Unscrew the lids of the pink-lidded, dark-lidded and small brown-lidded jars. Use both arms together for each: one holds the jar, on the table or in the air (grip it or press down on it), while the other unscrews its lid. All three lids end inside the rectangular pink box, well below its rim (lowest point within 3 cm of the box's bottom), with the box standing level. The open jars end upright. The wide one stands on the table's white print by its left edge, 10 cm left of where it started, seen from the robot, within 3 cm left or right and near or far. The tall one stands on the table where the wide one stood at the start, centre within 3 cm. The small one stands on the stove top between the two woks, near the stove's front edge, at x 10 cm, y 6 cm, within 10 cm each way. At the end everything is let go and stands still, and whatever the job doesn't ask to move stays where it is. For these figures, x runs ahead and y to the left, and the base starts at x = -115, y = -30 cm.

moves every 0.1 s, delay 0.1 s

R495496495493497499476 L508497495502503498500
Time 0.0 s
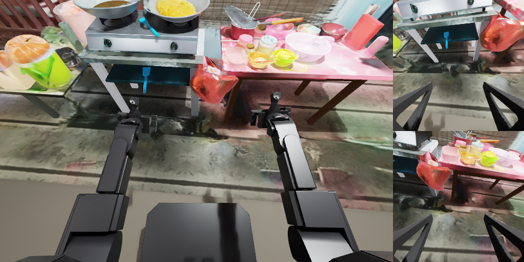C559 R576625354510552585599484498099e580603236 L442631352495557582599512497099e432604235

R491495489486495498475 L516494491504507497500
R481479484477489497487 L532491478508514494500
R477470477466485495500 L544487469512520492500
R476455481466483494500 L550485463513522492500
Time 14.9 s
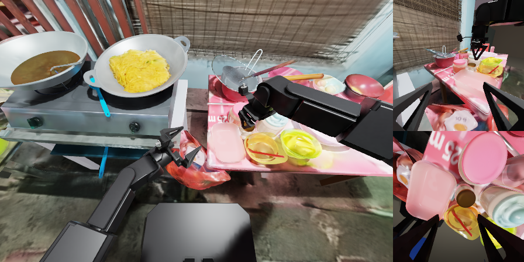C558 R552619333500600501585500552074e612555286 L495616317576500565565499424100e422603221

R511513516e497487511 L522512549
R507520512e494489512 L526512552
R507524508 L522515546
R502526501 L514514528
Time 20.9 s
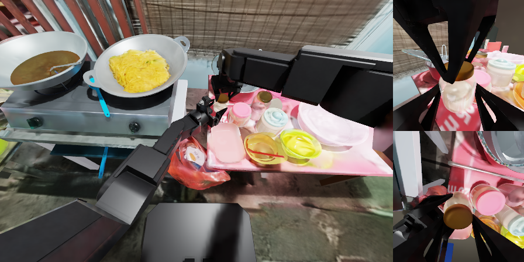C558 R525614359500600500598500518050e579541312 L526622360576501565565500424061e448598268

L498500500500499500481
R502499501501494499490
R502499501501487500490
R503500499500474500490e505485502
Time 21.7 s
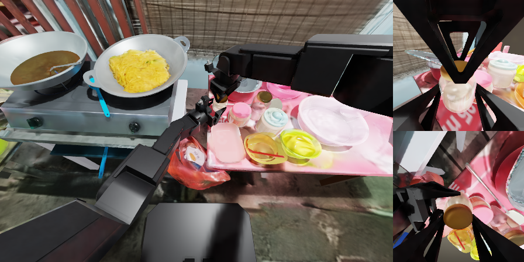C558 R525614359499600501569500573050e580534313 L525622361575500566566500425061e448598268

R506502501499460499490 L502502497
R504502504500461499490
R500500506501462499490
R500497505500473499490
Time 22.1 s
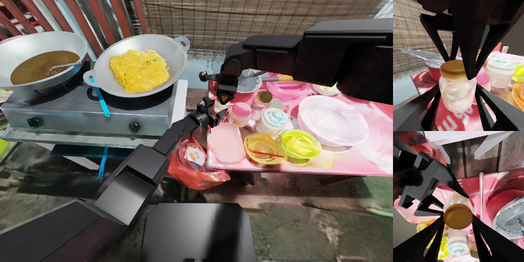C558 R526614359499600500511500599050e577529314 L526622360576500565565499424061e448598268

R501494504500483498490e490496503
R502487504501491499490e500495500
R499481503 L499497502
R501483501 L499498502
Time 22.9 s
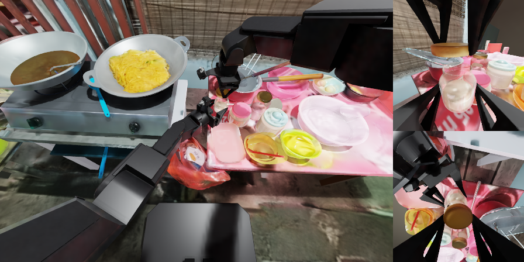C558 R525606361500600501487499599050e573523316 L526622360575500566566499425061e447598269

R505501499
R505501499
R505501499
R504502499
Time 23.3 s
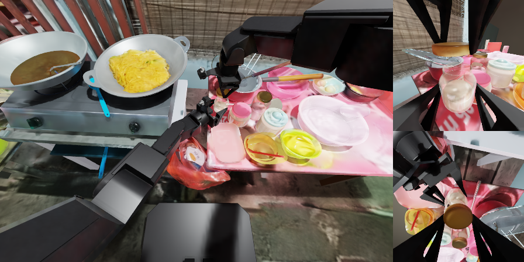C558 R525606361500600501487499599050e574523316 L526622360576500565565500424061e446597269

R501502498
R500502498
R500502498
hold
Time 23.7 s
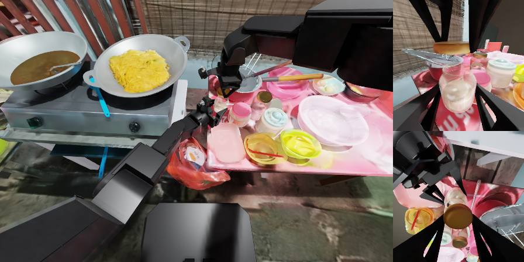C558 R526606361500600501488499599050e574523316 L526622360576501565565500424061e446598269

hold
L493499493
R500501498499501500490 L487499486
R501501486499512500490 L471498468
R503503476500522500490 L460500454
R506507452499531501490 L450495450500498499490
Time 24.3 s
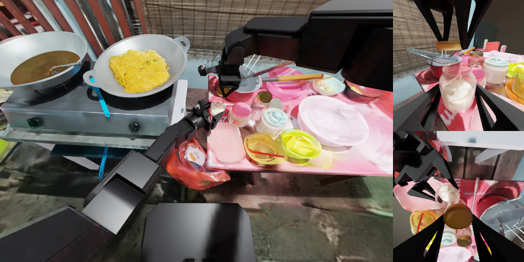C558 R527605360500600502503498600050e578524314 L520622352576501565565500424061e439600261

R503509438497539501490 L447486456501496499490
R498507426496538503490 L444475465503490499490
R494505428498539503490 L439469471503485499490
R495506429498538503490 L436468475502483498490
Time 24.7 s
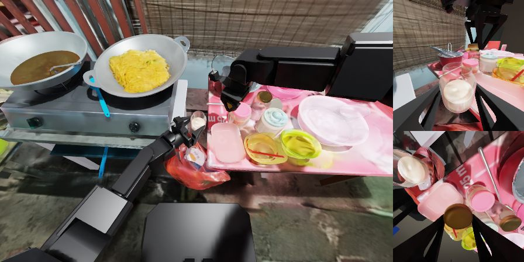C558 R532608341502600503564496576050e595531307 L498620335569502572572499431061e424602237

R495508432498537503490 L433469479503482499490
R494522441498526503490 L429474489503482500490
R493536450498515503490 L427481495502484500490
R497551462497506501490e494541486 L423489502501485501490
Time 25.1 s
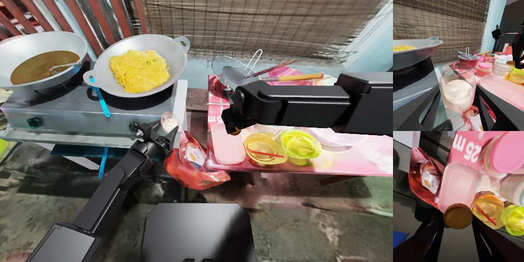C558 R533614319500600502594499535050e600545301 L472611328550500587587498450061e415599218

R495558472e492540486 L421492506501485502490
R499557484 L421495506500485502490
R499557490 L420497506500485501490
R498543496 L419500505499485502490
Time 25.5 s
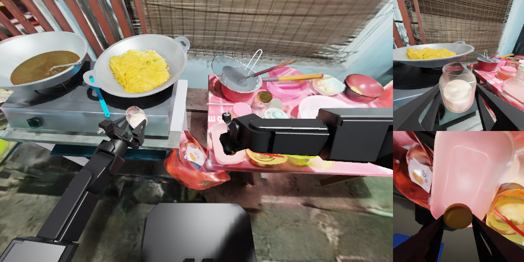C558 R532635310498600501594501533050e599559295 L443606330532498595595498468061e407594211

R498533498 L417503505498485502490
R497519500 L419502506499485502490
R496511499 L419501508499485502490
R495504499500500500514 L424501518499487501490
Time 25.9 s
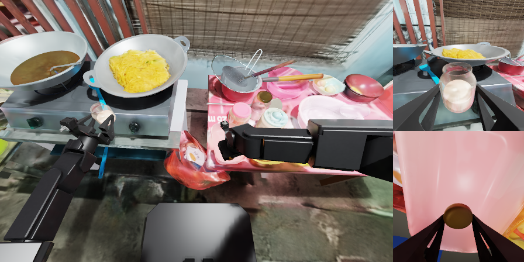C558 R533645310500600500595500532050e597564292 L413606332513499599599498487061e401589211

R494503498500499500511 L427498528499488501490
R496492498500499500509 L434494538500489501490
R497481498 L441496539500491501490
R498459503500497501500 L458502542500494501490
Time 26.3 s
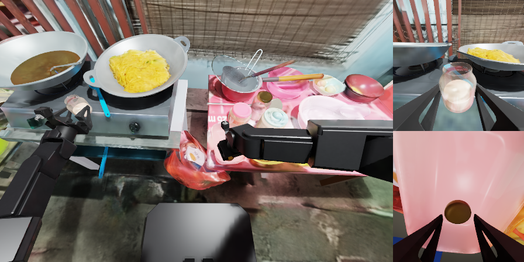C558 R533644309500600500595500531059e597563293 L389606343499500600600499501061e396587221

R501441510502495501500 L470507543499496501490
R510445530504484501540e518455513 L486515532
R513460539502473500540e518454511 L490517520
R525478554502468498527 L494517507
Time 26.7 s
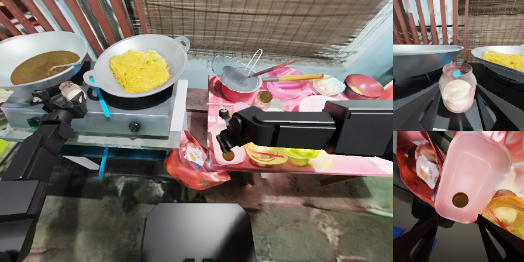C558 R532626313497600498587503550083e601552297 L379607358495498600600499505061e394585237

R531486567503463498508 L496512502
R539490574504465496500 L498505500
R539490575504465496500
R535490574504465496500
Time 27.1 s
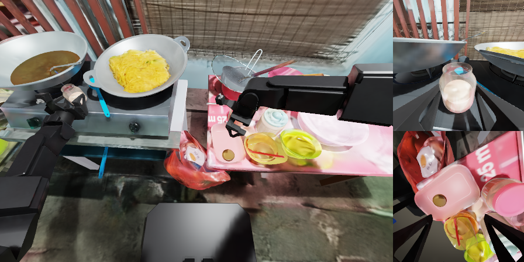C558 R540621333496600497540504591099e602537302 L377610359494500600600500506061e394585239

R527490574504465497500
R520498559503475497500
R519506547503487496500
R513510524501494497500e479506508
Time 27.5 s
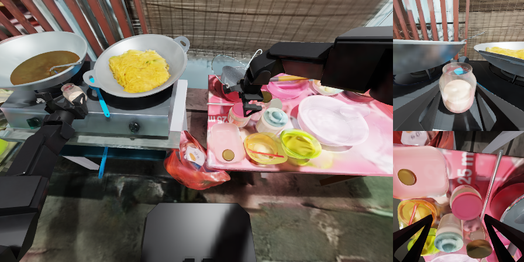C558 R548620355498600499492501600099e590529310 L377610359495500600600500505061e394585239

R505508512e489508503
R498506503
R497506498
R496502500
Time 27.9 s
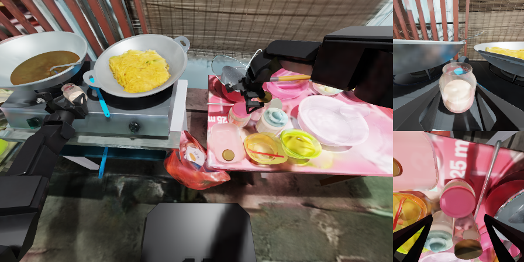C558 R551622360500600500490500600099e586530311 L377610359495500600600500505061e394585239

R496500501
R497500500
hold
hold
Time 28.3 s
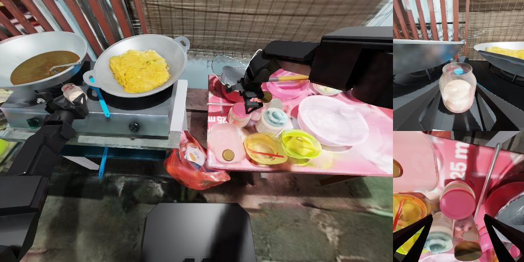C558 R550623360500600500490500599099e585531312 L377610359495500600600500505061e394585239

hold
R498505499 L500501500
R498509499 L500503500
R498519498 L500505500
R500525499 L501506500
R502522499 L501505500
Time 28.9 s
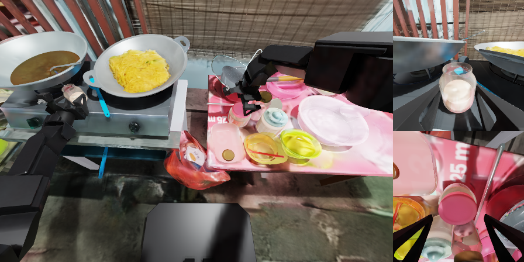C558 R549627360499600500489500599099e583533312 L377611359494500600600500506061e395585240

R504515499 L501503500
R505506502
R505502501
R504501500
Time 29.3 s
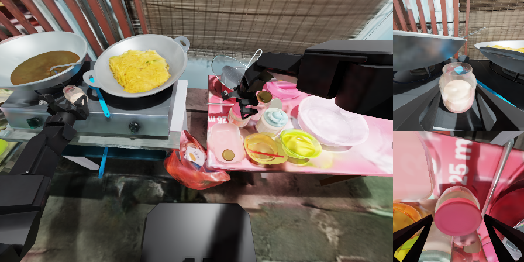C558 R549632360499600500490500599099e580537312 L377612359494500600600500506061e395585240

R503501499
R503501499
R503501499
R502501499
hold
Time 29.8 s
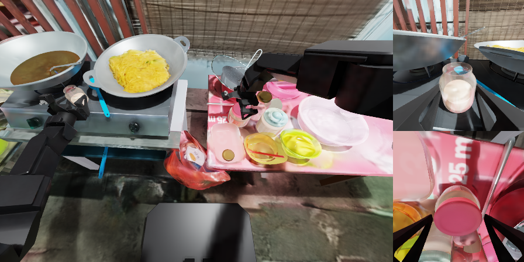C558 R549632360499600500490500599099e580537312 L377612359495500600600500505061e395585240

hold
hold
R501500500500500500464 L500499500500500500526
R501500500500500500464 L500499500500500500526
R501500500500500500478 L500499500500500500521
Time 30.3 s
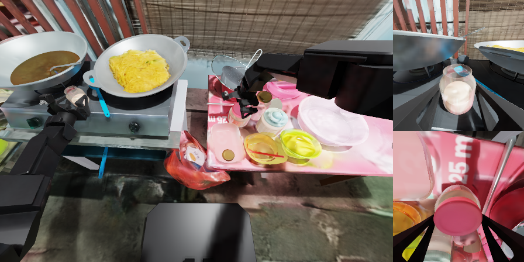C558 R549632360500600500490500599085e580537312 L377612359495500600600500505074e395585240

R501500500500500500480
R501500500500500500480
R501500500500500500480
hold
R501495501 L500500491
R501490502 L500498484
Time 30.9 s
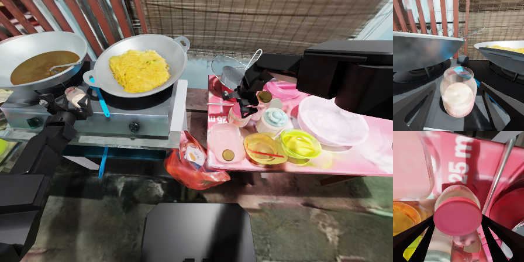C558 R549632360500600500490500599085e580537312 L378612359495500600600500505086e395585239

R497476505501504500490 L505493467
R493463507501507501490 L506489455
R487456512503521502490 L524486452501504500500
R484452516504535502490 L539484457502507500500
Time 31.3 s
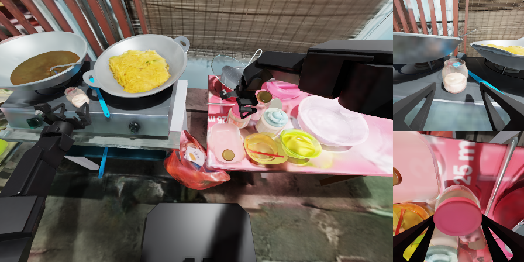C558 R547628358502600497501503600085e583536312 L381612346495502600600500505086e395586226

R478461508503539502490 L557485466503510499515
R473469503503542503490 L566489472502511499515
R465479497502543504490e504513495 L576495481502513499508
R461487492501543504490e494517498 L580499486501514499500
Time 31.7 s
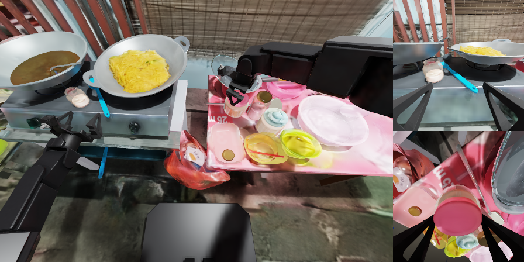C558 R541615363503600502562497578085e588535310 L401608334508501600600501492099e398587212

R459492489500541504490 L579500490501514498500
R453489492500536504490 L580500490501514498500
R460487496501524505490 L579502490500514499500
R474490499501514503490 L579502491500514498500
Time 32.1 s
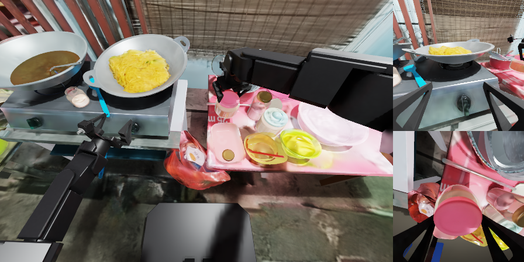C558 R530614359503600501596497528085e583542310 L432609331527500596596502473100e404592210

R489493501501507502490e493491505 L578500492500514498500
R493494502e496487505 L578499493500514498500
R499491505 L577497497501515498500
R496483510503499501490 L576500500501516498500
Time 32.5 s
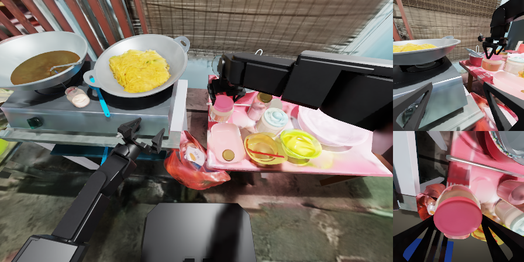C558 R526617356501600498598499518085e579542311 L463612327545502589589500455100e412597214

R496483510 L572510508501519499500
R496486508 L569520515500521499500e521510551
R496489506e497485505 L560527526498518501500e524507559
R497493503e497486504 L555527533498514500500
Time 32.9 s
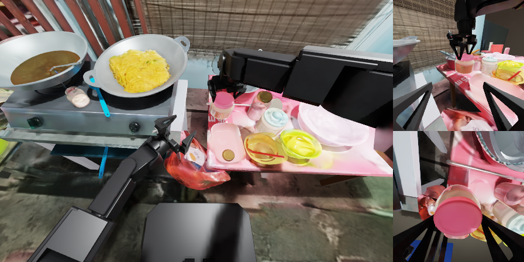C558 R526614358500600499598500518085e579540311 L492615330569499573573501431100e420601230

R501496503 L547522539498508500500
L539519544497502501500
R499501499 L533513535
R499501499 L529509527
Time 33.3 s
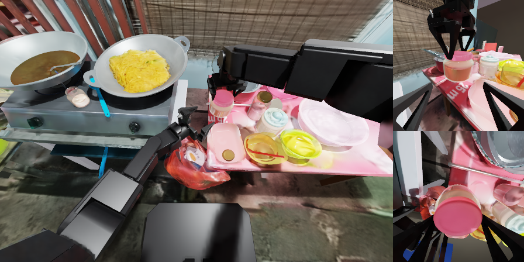C558 R526612359500600501598499519085e579538312 L509621346576499566566500424100e431602251

L518507514
Re497491503 L509505506
Re497491503 L502504501
R502496503 L502502500
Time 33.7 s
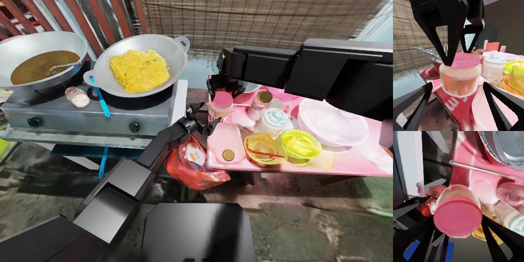C558 R525613358500600499598500518085e579537313 L515623351575500566566499425100e437601258

R500497502 L502500500
L502500500
L502500500
L502500500
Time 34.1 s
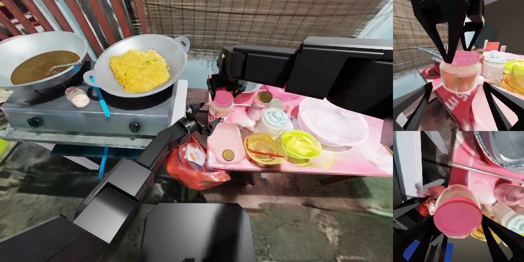C558 R525613359500600500598499519085e578536313 L515623351575500566566499425100e437601259

L502499501
L502499501
hold
hold
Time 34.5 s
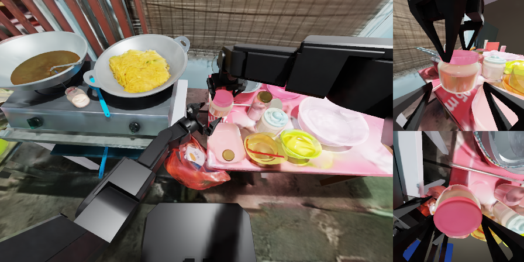C558 R525612359500600501598500519085e578536313 L516623352576500565565499424100e438601259

hold
L504500502
L508501504
L515500509
L518500512
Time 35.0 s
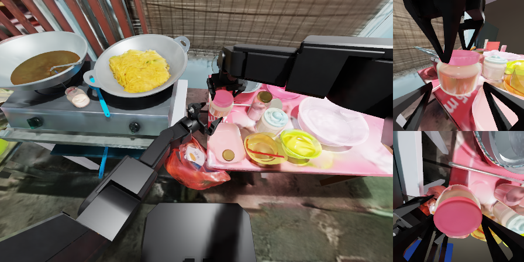C558 R525612359500600500598500519085e578536313 L518623353575500566566499425100e439601260

L514500511
L509501508
L502503504499500501477
Re498495501 L501502501500500500477
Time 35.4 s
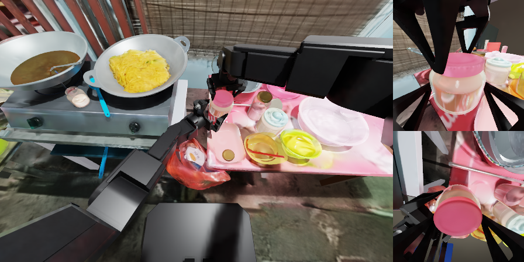C558 R525612359500600501598500519085e578535313 L523623357576500565565499424099e444599265

Re498495501 L500500500500500500479
L500500500500500500480
L500499500500500500480
R499499500500493500490
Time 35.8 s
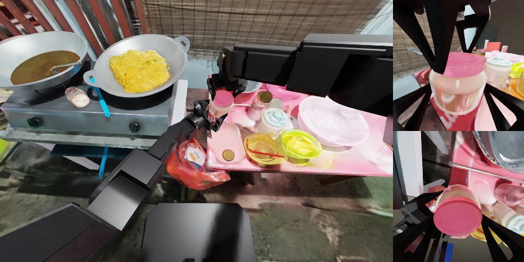C558 R525613359500600500598500518085e578534313 L523623357576500565565499424097e444599266

R499499500500487500490
R500499499500475500490
R500499498500464500490
R501499498500460500490
